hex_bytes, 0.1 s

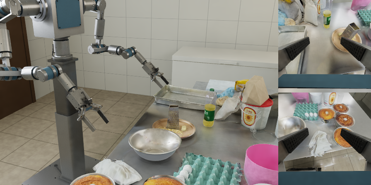R -174 597 1160, 63 67 -39, -52 -1 -86, 93. L 191 640 1885, 66 66 -37, -49 0 -87, 92. Base. Camera 862, 0 34 94, 100 0 0

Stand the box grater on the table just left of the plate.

80080080080080080001F80080080080080080002B82E7D67F4
